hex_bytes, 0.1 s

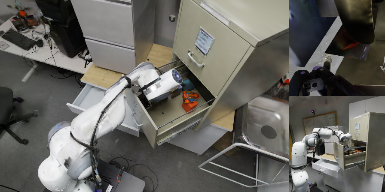R -36 856 523, -52 84 17, 21 32 -93, 74. Camera 1102, -1 84 54, 100 1 0

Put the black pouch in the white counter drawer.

7FC803800800800800125
